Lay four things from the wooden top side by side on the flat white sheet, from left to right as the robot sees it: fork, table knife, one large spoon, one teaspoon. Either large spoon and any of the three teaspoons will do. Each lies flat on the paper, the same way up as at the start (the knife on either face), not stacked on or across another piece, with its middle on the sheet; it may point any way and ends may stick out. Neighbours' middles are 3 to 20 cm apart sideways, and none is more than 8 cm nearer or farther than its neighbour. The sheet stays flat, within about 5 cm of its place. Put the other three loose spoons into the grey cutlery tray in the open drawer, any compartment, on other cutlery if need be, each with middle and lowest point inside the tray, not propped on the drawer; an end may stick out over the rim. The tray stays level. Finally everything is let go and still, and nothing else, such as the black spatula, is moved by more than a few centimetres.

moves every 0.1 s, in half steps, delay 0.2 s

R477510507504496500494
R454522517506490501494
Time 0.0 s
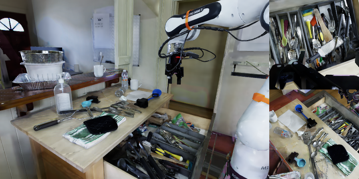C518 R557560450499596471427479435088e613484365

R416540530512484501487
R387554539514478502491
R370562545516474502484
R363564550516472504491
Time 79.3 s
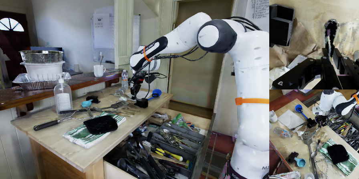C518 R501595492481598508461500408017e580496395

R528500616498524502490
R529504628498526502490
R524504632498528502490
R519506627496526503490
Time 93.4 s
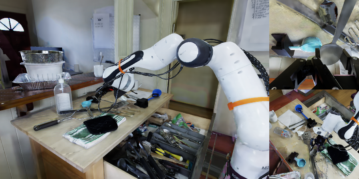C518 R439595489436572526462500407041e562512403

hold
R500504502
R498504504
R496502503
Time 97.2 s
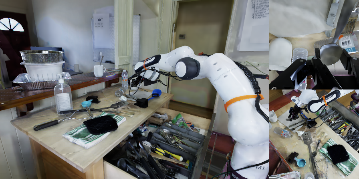C518 R503594568453572551427501432041e575531428

R508556537
R499562526
R494556519
R494550515
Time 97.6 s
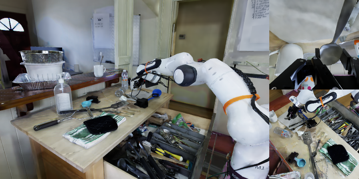C518 R507601575455573552425500434041e576540432

R494540513
R496536514
R497528512
R497524512
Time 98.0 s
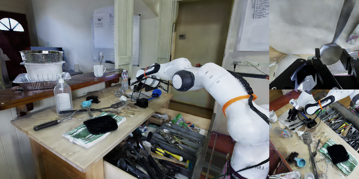C518 R507610575455574551425500434041e575547434

R497518510
R497514510
R497506510
R497500510
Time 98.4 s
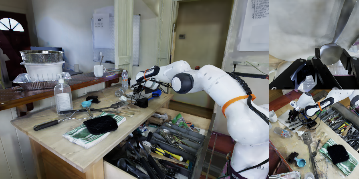C518 R507614576455574551425500434041e575549435

R497496510
R497494508
R497496508
R497496508
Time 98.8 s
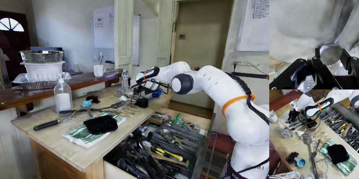C518 R507615576455574551425500434041e575550435

R497498506
R498500504
hold
hold
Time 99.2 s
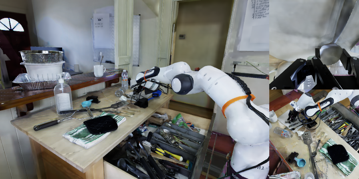C518 R507615577455572552425500434041e575551435

R498498500500500500514
R498498500500500500510
R498498498498500500510
R500500498
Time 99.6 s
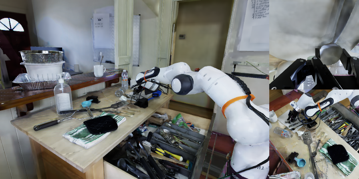C518 R506615577454572552425500434044e575551435

R500502498
R500504496
R500504496
R500504496
R500504496
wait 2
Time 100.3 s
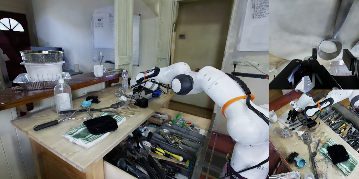C518 R506614577454572552425500434051e575551435

R500476500
R500452500
R503414488
R505386472
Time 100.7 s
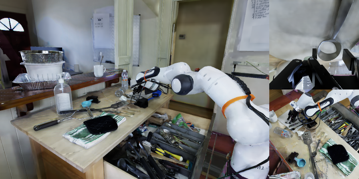C518 R506614577454572552425500434051e575551435

R496384435496496498500
R486396400492490497500
R468438365491480493495
R453474341489470491495
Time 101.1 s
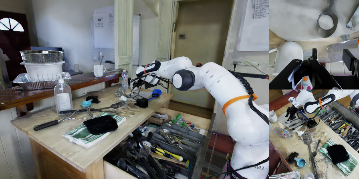C518 R505599576453570553426501433051e575543433

R442500328489464489494
R441510324492462487500
R441510324493462487495
R442506326493462487500
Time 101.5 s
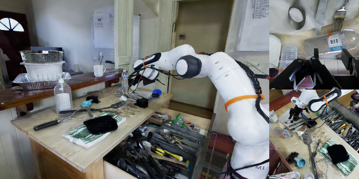C518 R495593560448573544436501424045e576527426

R444502328495462487495
R444500328495460487500
R446500330495460489495
R446500332495460489500
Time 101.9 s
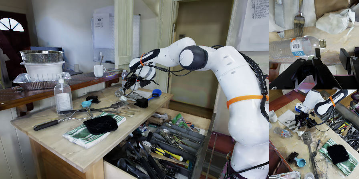C518 R483594539444576532451501413039e575518420

R445500336497462490494
R445500338497462488500
R447506341497460488495
R448512345499460488500
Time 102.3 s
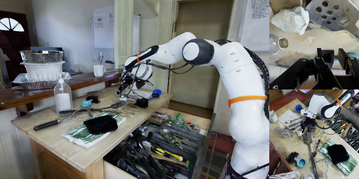C518 R472595518442579519468499405034e575512414

R460530364501468488500
R470546384503476490500
R485554410503484492500
R492556433505490495500
